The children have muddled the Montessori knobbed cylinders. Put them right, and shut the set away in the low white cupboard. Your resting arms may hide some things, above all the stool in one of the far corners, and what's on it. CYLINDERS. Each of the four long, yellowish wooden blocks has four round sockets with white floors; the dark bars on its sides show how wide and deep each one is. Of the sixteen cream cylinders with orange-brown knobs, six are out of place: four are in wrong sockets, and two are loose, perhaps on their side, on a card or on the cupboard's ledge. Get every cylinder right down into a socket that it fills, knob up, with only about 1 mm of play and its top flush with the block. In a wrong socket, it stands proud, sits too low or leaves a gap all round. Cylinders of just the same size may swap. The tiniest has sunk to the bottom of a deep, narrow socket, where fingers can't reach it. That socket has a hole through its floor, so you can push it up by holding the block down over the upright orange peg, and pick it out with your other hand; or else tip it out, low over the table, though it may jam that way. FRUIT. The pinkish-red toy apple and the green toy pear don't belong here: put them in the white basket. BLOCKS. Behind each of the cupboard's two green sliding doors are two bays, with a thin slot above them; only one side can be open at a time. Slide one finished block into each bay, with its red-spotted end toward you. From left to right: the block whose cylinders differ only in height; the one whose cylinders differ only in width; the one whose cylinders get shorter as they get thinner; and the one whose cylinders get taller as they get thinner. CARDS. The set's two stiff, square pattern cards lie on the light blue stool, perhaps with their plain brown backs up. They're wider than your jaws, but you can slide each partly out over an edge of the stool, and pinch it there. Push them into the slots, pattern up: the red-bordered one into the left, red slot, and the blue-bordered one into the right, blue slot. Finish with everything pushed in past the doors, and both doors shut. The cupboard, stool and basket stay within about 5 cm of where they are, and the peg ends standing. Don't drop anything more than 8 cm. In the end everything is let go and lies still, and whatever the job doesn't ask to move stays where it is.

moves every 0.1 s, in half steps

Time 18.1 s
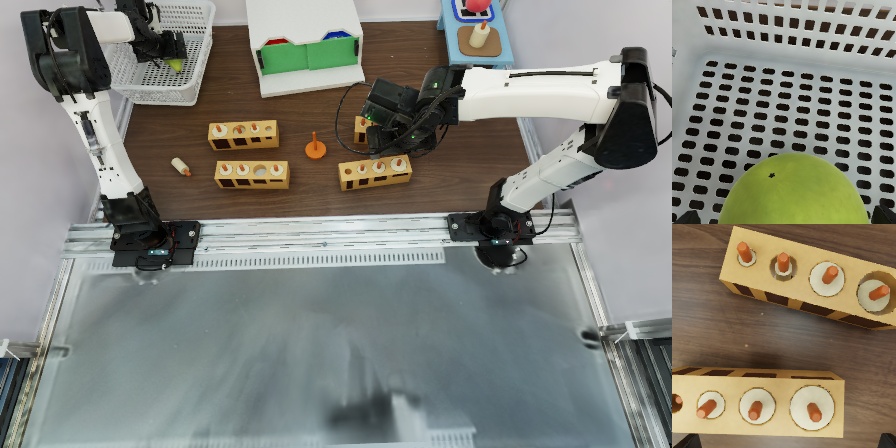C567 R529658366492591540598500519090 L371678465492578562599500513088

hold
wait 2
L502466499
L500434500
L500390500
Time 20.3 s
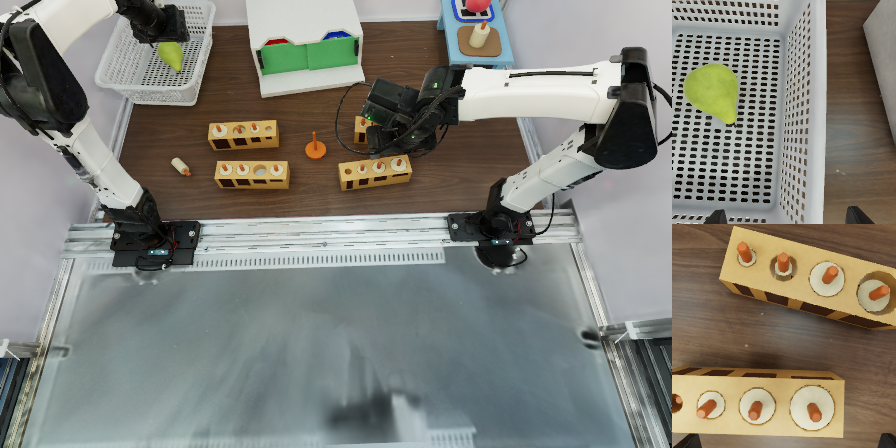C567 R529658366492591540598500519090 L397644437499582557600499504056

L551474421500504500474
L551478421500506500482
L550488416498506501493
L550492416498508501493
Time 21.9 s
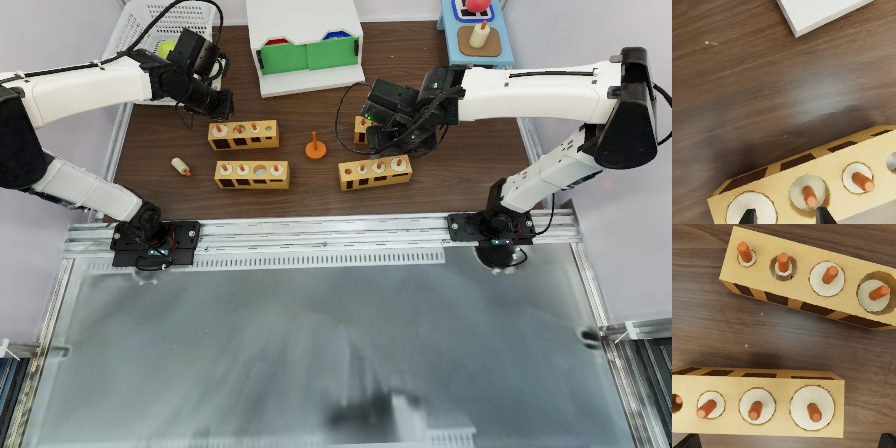C567 R529658366492591540598500519090 L429663396512587548597501475029

L514500491509502498500
L510496494509502498500
L510496494509502498500
L508496494507500496500
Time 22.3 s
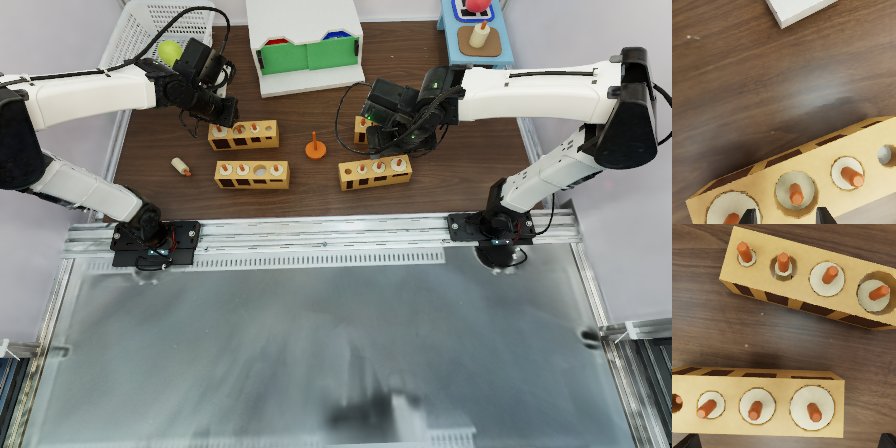C567 R529658366492591540598500519090 L431665394513586549596501473029

L508496494506500498500
L508494494506500498500
L508494494506500498500
L503494497506500498500
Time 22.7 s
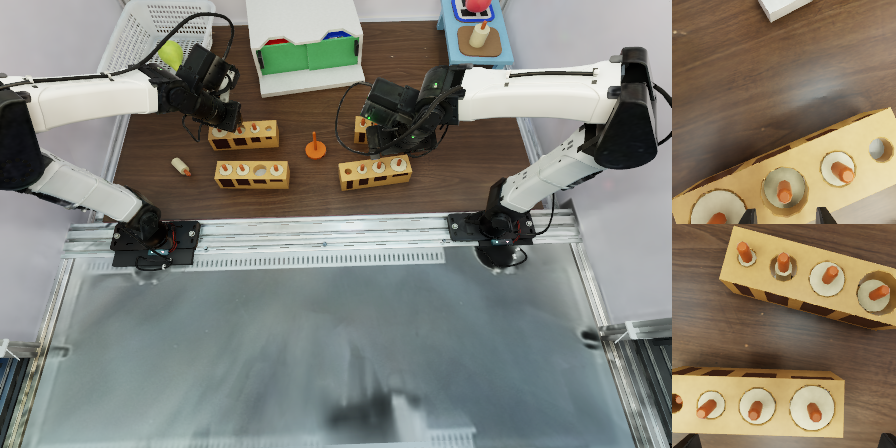C567 R529658366492591540598500519090 L432667392514586549596501471029

L499490498506498498500
L497486503506498498500
L498484504506498498500
L498484504506498498500
L497486503506498498500
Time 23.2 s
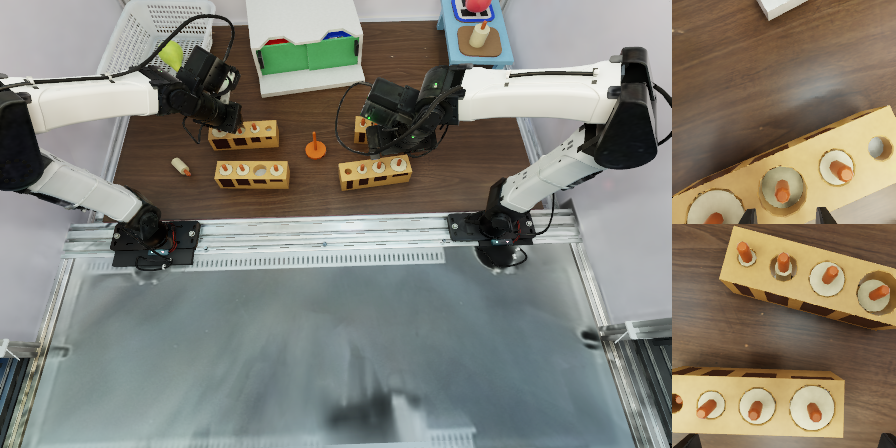C567 R529658366492591540598500519090 L433667392515586549596500471029

L497486503
L497492503
hold
hold
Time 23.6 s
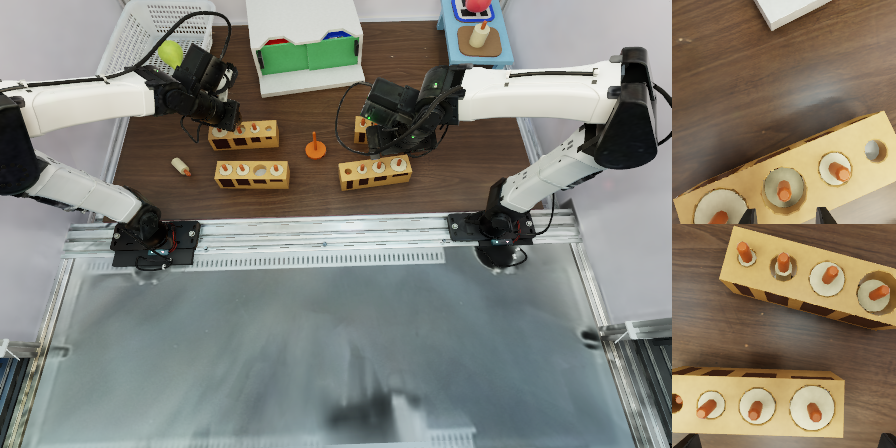C567 R529658366492591540598500519090 L432665392515584551596500471029

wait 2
L500516500
L498526501
L500534503
L501528504
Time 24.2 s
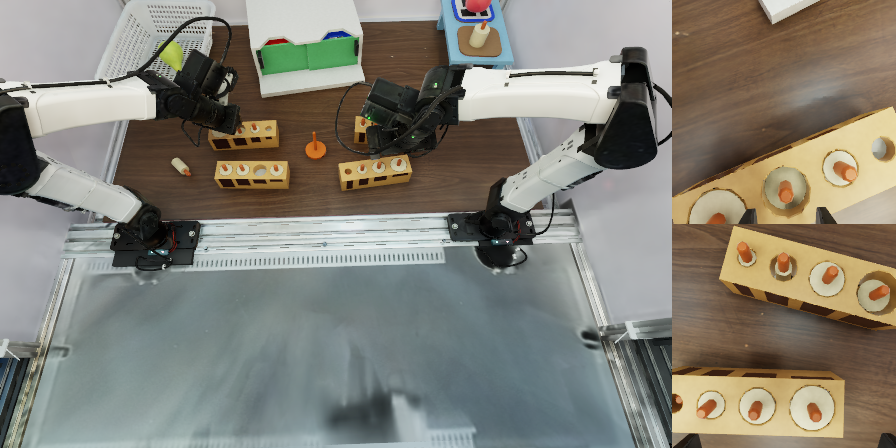C567 R529658366492591540598500519090 L432668392515585551596500472029

L504526505
L504524505
L503526503
L503528503
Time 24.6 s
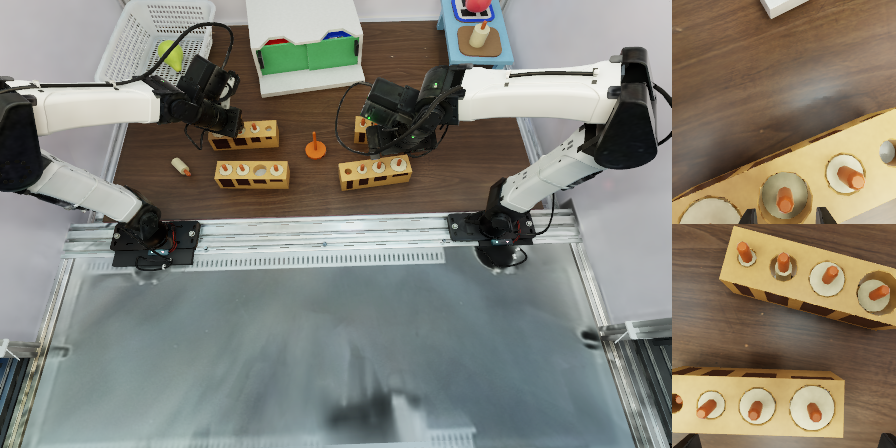C567 R529658366492591540598500519090 L432670392515584552596500472029

L503526503
L503522503
L503516503
L501512502
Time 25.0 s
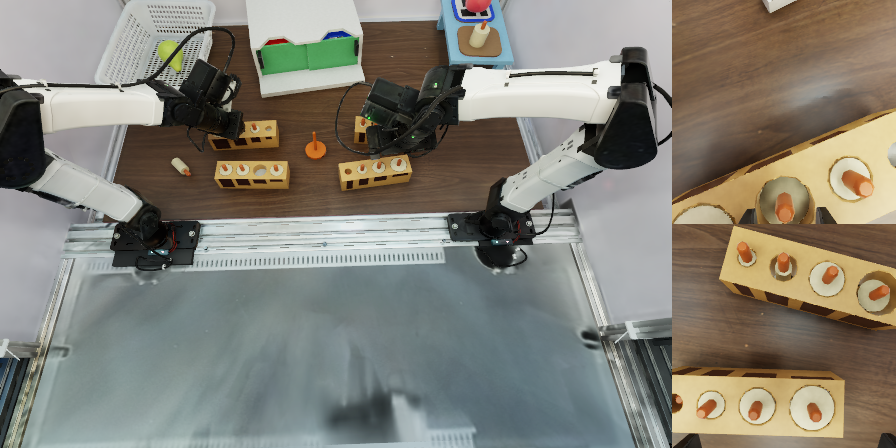C567 R529658366492591540598500519090 L432672392515584552596500472029

L501510502
L500510500
L500510500
L500510500
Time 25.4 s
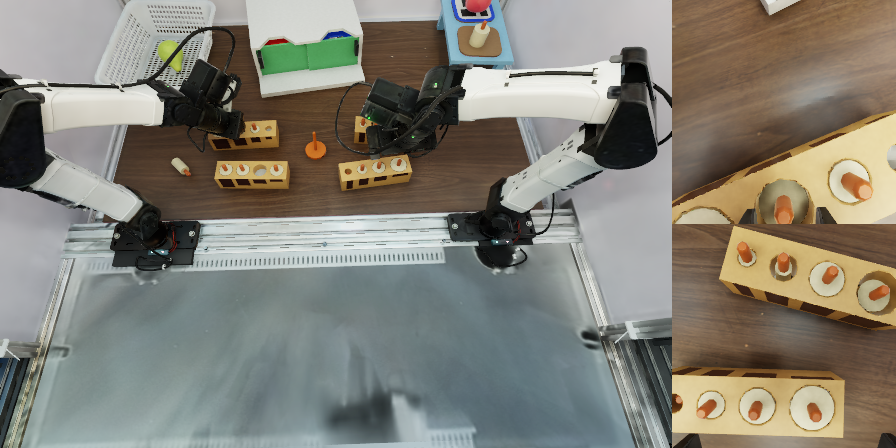C567 R529658366492591540598500519090 L433673392515584552596500472029

L499510498
L500506500
hold
hold
hold
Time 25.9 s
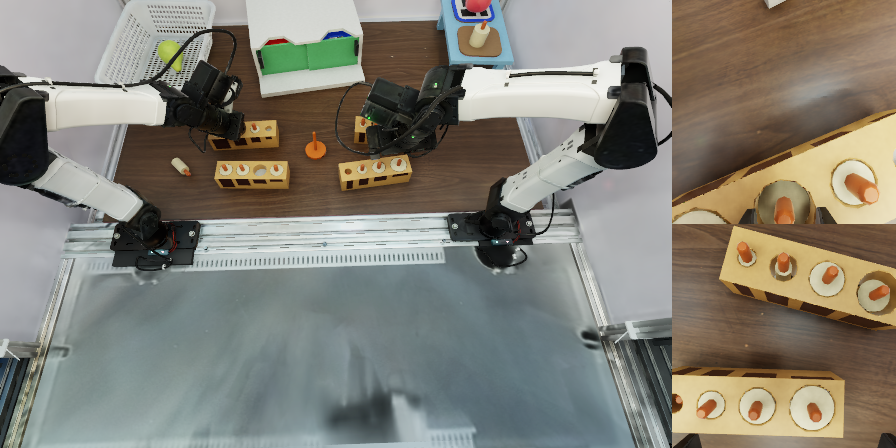C567 R529658366492591540598500519090 L432674392515585551596500472029

L500498500500500500471
L500498500500500500471
L500498500500500500485
L500498500500500500491
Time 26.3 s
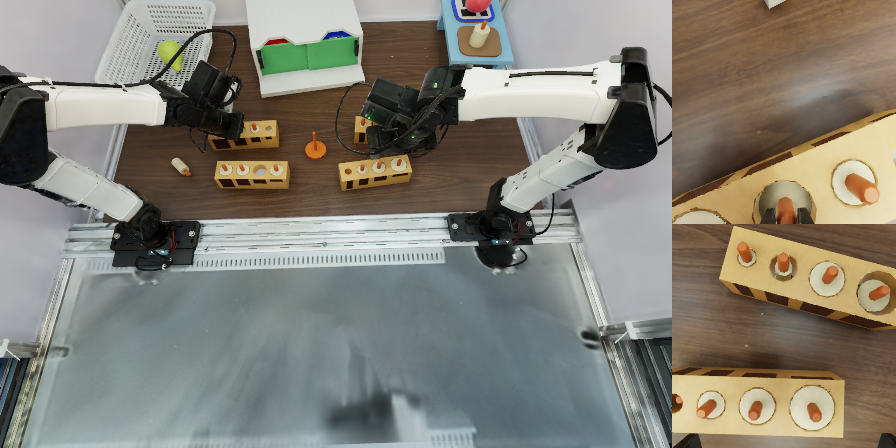C567 R529658366492591540598500519090 L432674392515585551596500472009

L500498500500500500491
L500498500500500500491
L500482500
L500466500
L500450500
L501434502
L501422502
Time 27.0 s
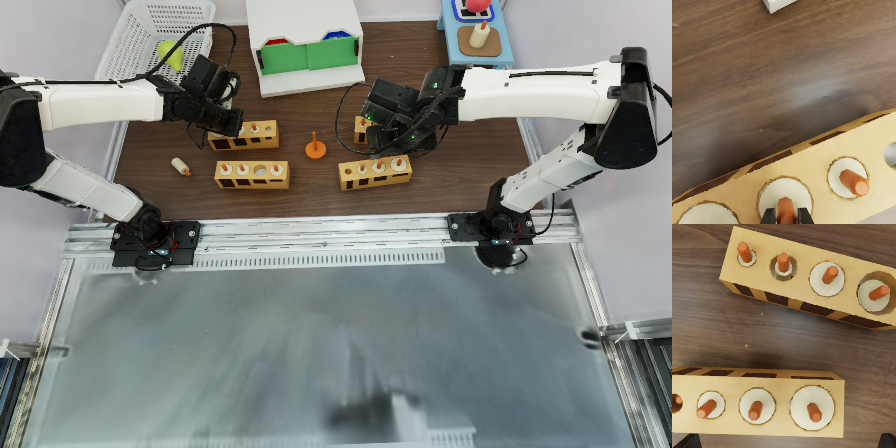C567 R529658366492591540598500519090 L432670392514585550596501472009

L501418502
L500436500
L502456499
L499474496
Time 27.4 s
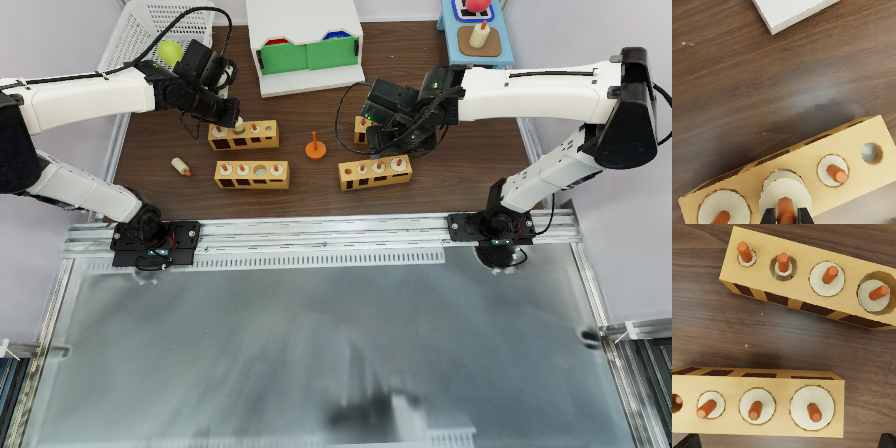C567 R529658366492591540598500519090 L433663393514585550596501472009

L500480497
L501478502
L503476503
L504476505
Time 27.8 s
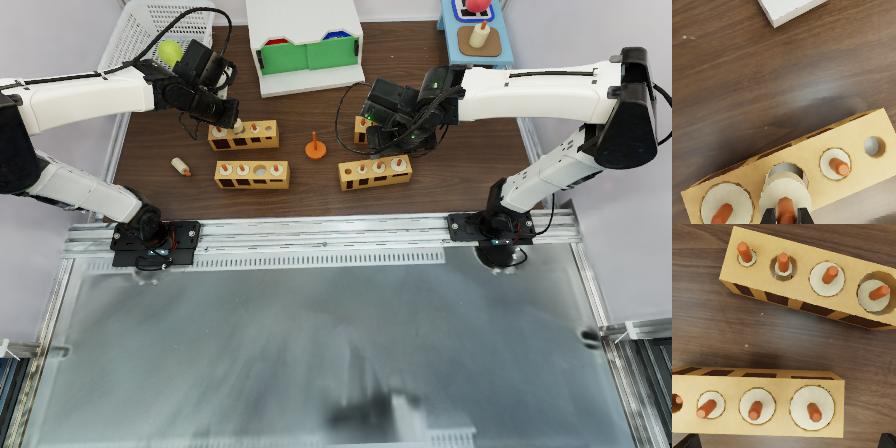C567 R529658366492591540598500519090 L432663392514586550596501472009

L504480505
L503488503
hold
hold
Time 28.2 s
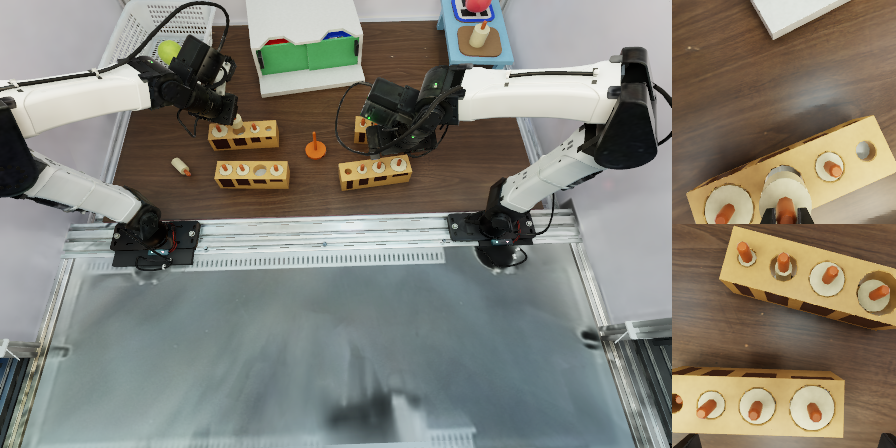C567 R529658366492591540598500519090 L432661393515585551596500472009

hold
hold
L508474488498508501491
L515446474498516501491
L527434454498530501491
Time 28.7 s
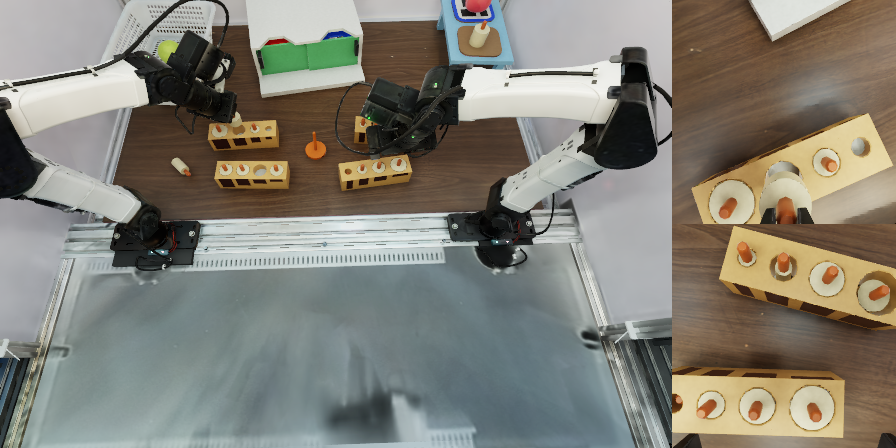C567 R529658366492591540598500519090 L433656392516584551595501470009

L536436434500542500491
L525470440494536502491
L526496431491538505491
L530508430492542506491
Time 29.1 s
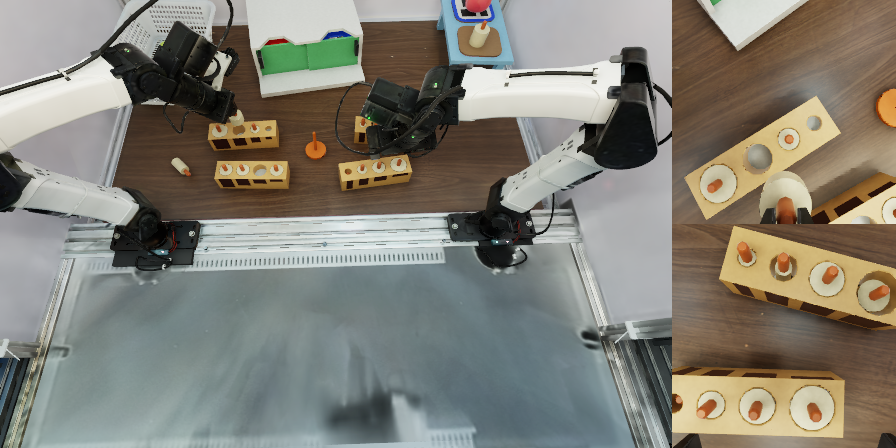C567 R529658366492591540598500519090 L438649384524584549589501454009

L538510418495550504491
L543508412496554501491
L538520411494554502491
L535534411492554506491
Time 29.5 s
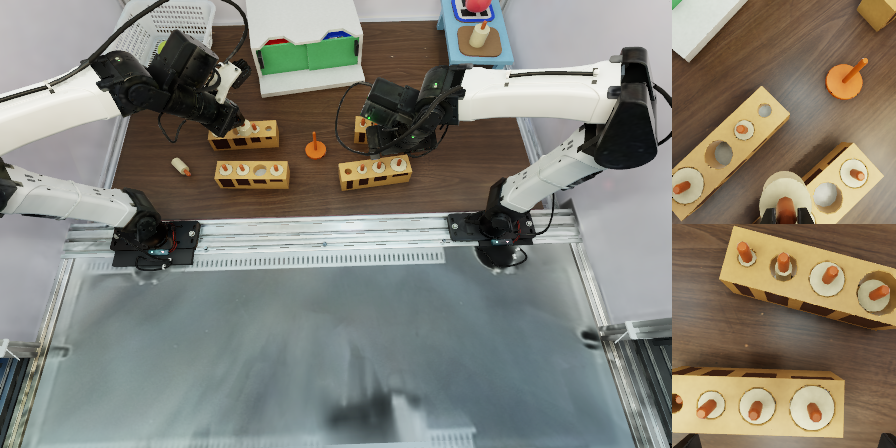C567 R529658366492591540598500519090 L444646373537582543576501435009

L523538434492542506491
L516550447492534506491
L511558460494528505491
L512562461495526504491
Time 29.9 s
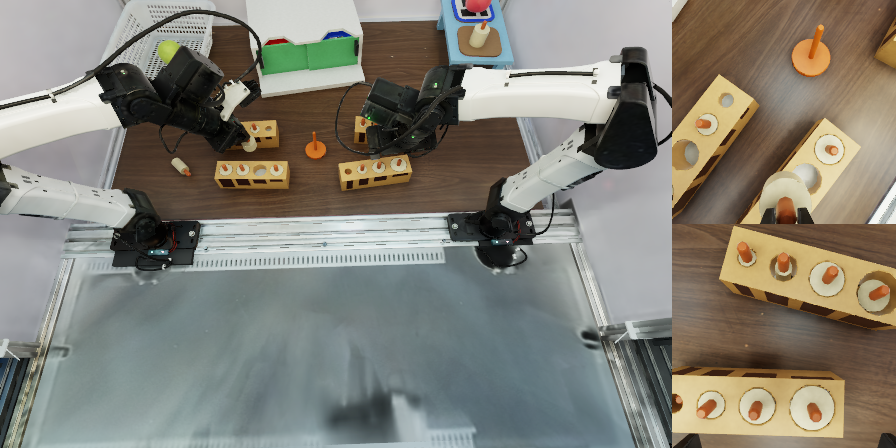C567 R529658366492591540598500519090 L446649367540584536566501425009

L516556466496524501491
L516538476499518498491
L516532484499514496491
L513532487500510497491
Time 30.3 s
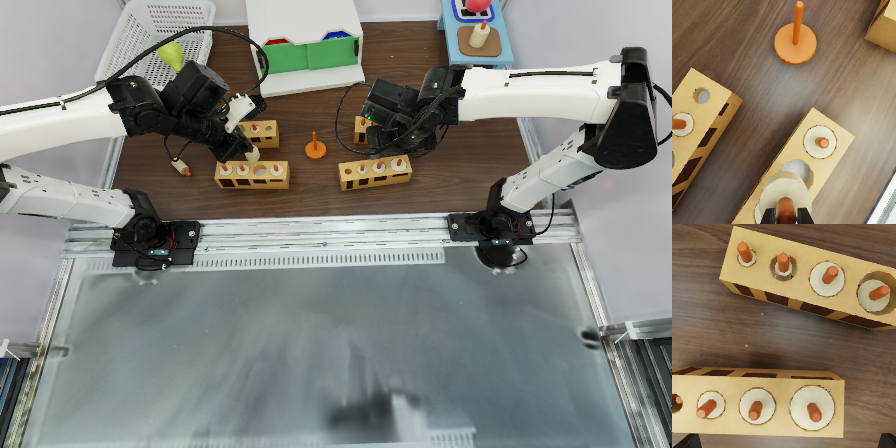C567 R529658366492591540598500519090 L448655364541585533560502420009

L510534487499510498491
L508536488499508498491
L507536489499508498491
L507538489499508498491
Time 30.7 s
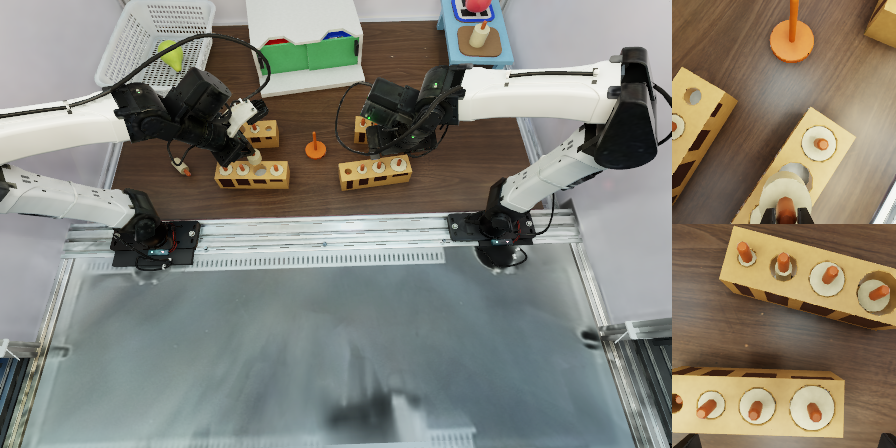C567 R529658366492591540598500519090 L448658363542585532559502419009

L507532489497506500491
L507524489496506498491
L508520491496506498491
L505520491497506500491
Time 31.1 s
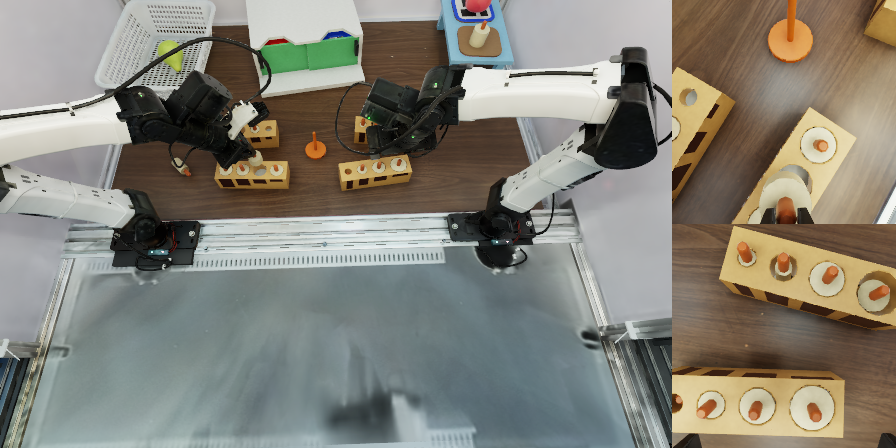C567 R529658366492591540598500519090 L448659363543584533558502419009

L504520489497506500491
L502522490496506501491
L502520490496506501491
L502512493
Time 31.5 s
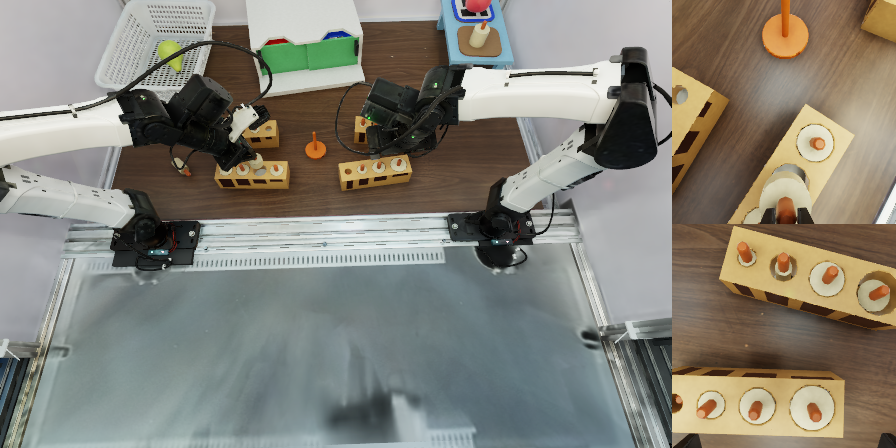C567 R529658366492591540598500519090 L448660362544584531557501418009

L503508497
L502506499
L500504500
hold
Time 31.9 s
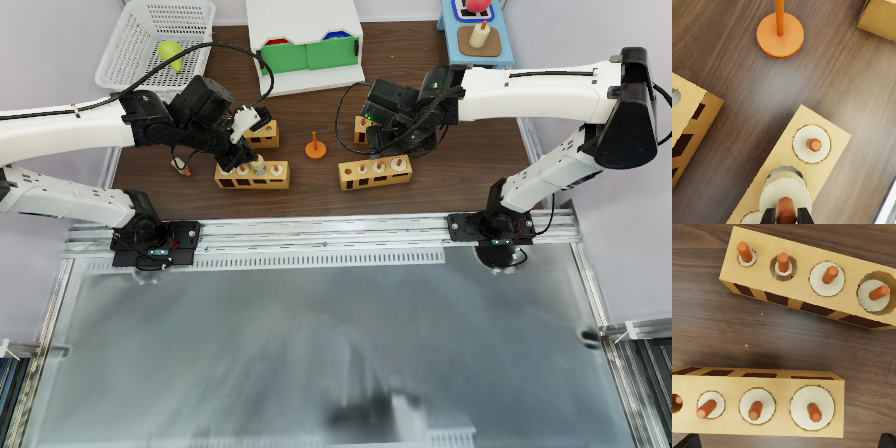C567 R529658366492591540598500519090 L449661362544585530556500417009

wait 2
L497508500
L499514498
L499518498
L501518502
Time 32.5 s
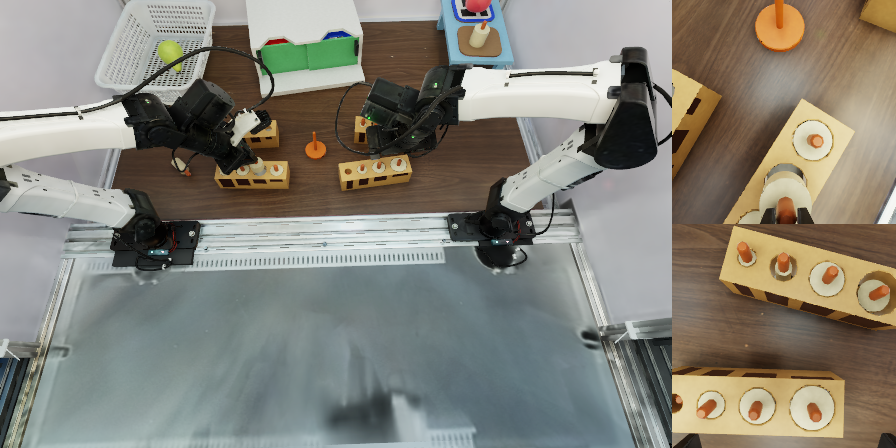C567 R529658366492591540598500519090 L448663361543585529556500417009

L504514502
L504514502
L504508502
L504502502
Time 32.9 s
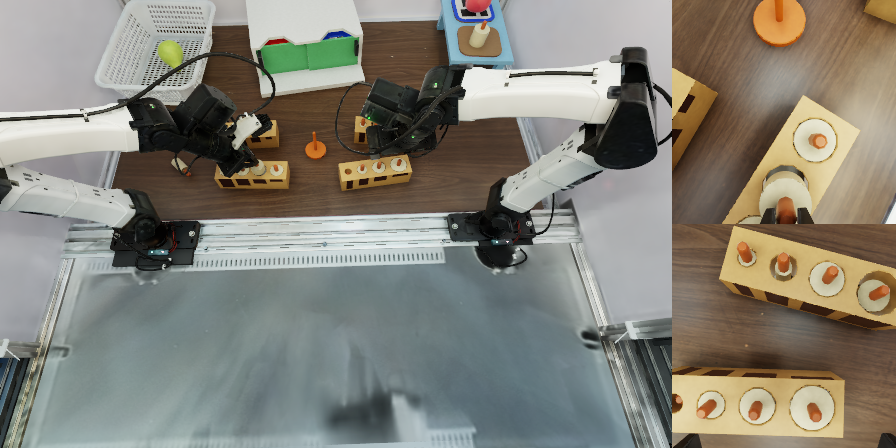C567 R529658366492591540598500519090 L448666361543585529556500417009

L504498502
L503498503
hold
hold
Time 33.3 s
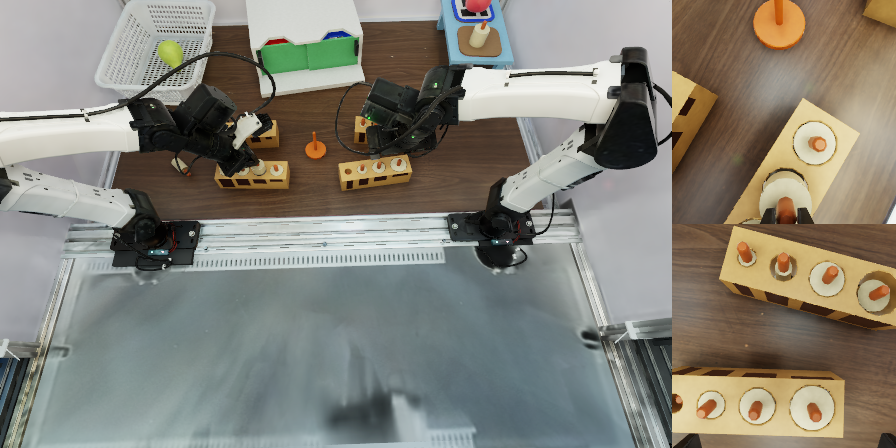C567 R529658366492591540598500519090 L449665362544585529556500417009

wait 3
L500502500
L500504500
L500506500
L497508500
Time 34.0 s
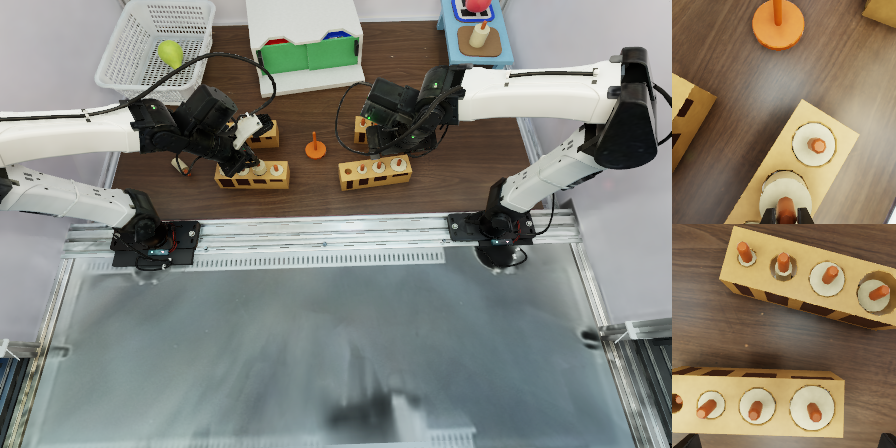C567 R529658366492591540598500519090 L449666362544585529556500417009

L498508501
L500510500
L501510502
L500514500
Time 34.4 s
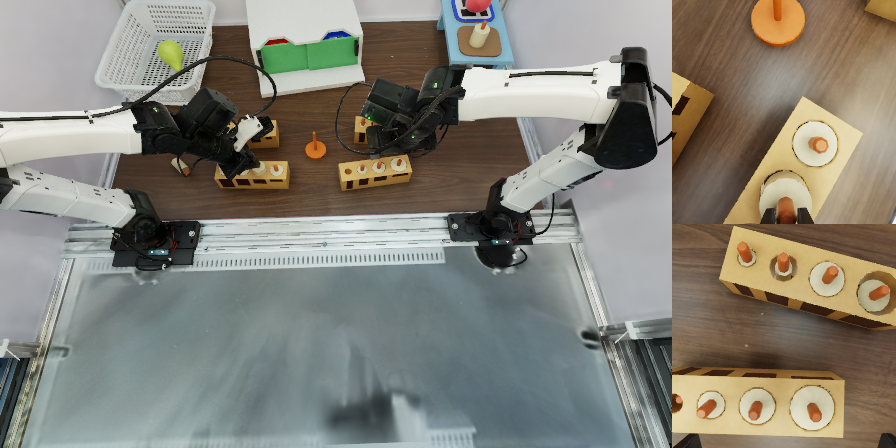C567 R529658366492591540598500519090 L449668361544585529556500417009

L500516500
L500516500
L500516500
L501516502
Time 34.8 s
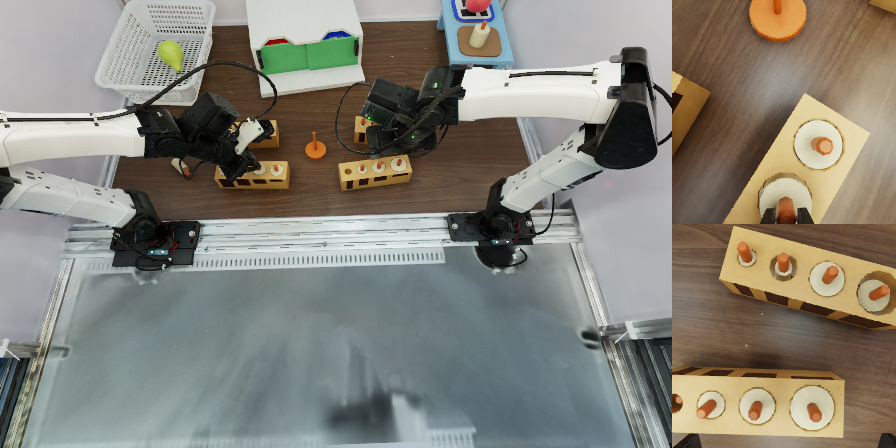C567 R529658366492591540598500519090 L449670361544585529556500417009

L501512502
L501506502
hold
hold
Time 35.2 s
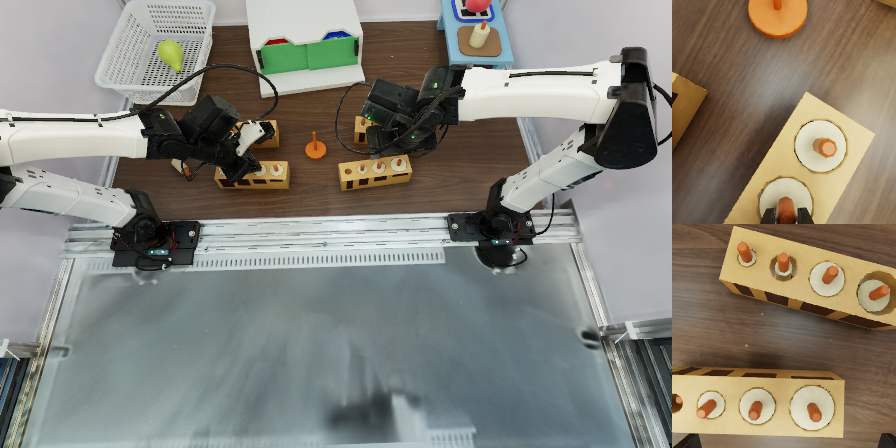C567 R529658366492591540598500519090 L449671361544585529556500417009

hold
hold
R512506521501494507483 L498500501500498500515
R525512542503486513483 L498500501500498500515
R537518563510476521467 L498476501500498500514
